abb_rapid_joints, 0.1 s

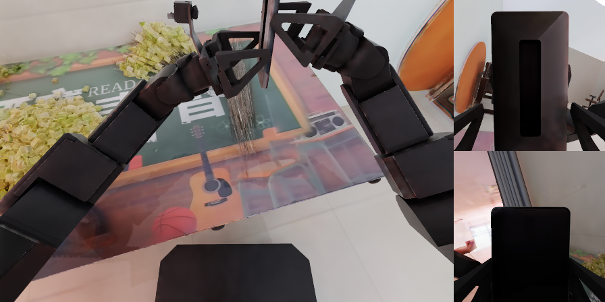R joints -33 23 26 -90 -89 46 33, 547 -47 278, 10 93 36, 96 0 -28, 82. L joints 35 -21 -40 88 75 -43 -14, 538 -28 236, 11 -92 37, -96 0 29, 99. Torso joints 120. Base. Camera 220 25 441, 50 0 -87, -1 -100 -1
T_ROB_R: MoveAbsJ [-33.2,23.1,26.1,-89.5,-88.8,46.1,32.9], vmax, fine, tool0;
T_ROB_R: g_MoveTo 81.6;
T_ROB_L: MoveAbsJ [34.7,-20.7,-40.2,87.7,75.2,-42.8,-13.8], vmax, fine, tool0;
T_ROB_L: g_MoveTo 99.4;
Set_torso [120.0];
Set_base [0.0,0.0,0.0];

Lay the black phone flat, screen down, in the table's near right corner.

T_ROB_R: g_MoveTo 70.2;
T_ROB_L: MoveAbsJ [34.9,-20.6,-40.2,87.8,75.2,-42.8,-13.8], vmax, fine, tool0;
T_ROB_L: g_MoveTo 100.0;
Set_base [0.0,0.1,0.0];
